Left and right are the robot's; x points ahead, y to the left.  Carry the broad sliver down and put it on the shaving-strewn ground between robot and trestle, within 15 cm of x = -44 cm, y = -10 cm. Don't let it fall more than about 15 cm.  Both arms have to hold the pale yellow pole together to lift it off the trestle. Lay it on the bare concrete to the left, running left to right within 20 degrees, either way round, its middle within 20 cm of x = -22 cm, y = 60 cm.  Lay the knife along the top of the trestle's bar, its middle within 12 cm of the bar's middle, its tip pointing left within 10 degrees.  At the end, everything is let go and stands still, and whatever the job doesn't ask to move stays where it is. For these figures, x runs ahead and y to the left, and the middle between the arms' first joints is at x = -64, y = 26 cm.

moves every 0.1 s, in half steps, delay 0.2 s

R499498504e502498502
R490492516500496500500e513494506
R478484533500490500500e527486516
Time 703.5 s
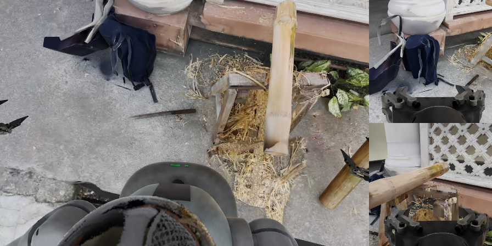C576 R638681278460524588591500541097e598675157 L358680309547559565581501441097e364653181

R467476553502484498500e540478527
R457470567501480496500e552470537
R444466576499476496500e561462546
R431462584499472496500e568452555
R417460588497468496500e572440565
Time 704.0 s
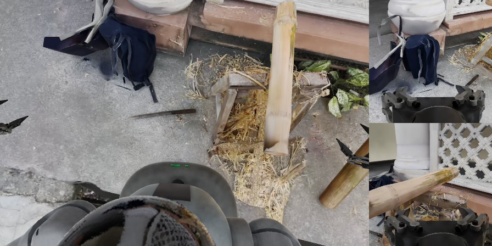C576 R631676289450524584586499551097e605670162 L358680309547559565581501441097e364653181

R408464590495466495500e573430575
R399468589491466493500e570420583
R390474582489464491500e565410590
R383480575486464490500e558400597
R382488567484468488500e547390603
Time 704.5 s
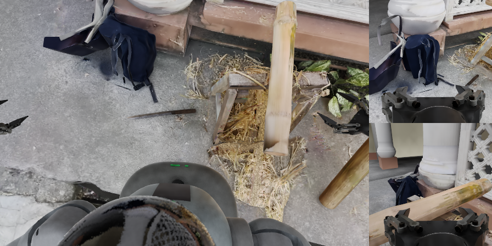C576 R608666310430528566568499573097e622654179 L358680309547559565581501441097e364653181

R383498557480470487500e533382604
R383510547478470485500e519374610
R388516540477472481500e504372615
R403526530477478477500e487364611
R418536522474482475500e468364605
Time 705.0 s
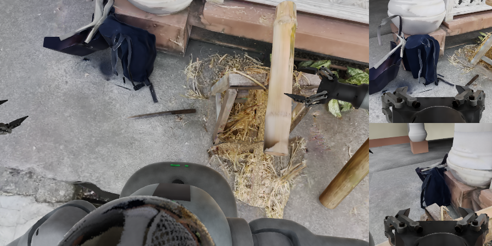C576 R576664326419545538545507589097e630623207 L358680309547559565581501441097e364653181

R431542514474484473500e452368604
R447542513475488469500e437370598
R463540511479494467500e422376590
R479538511481498466500e410384579
R493536507483498464500e401394572
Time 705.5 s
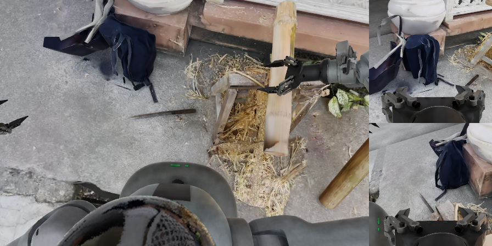C576 R560672331428567518538517591097e618592231 L358680309547559565581501441097e364653181

R505530509487502463500e394404563
R514520514491504465500e390416554
R524516513491506465500e389428546
R530508514493506467500e390438538
R533498518498506468500e397448529
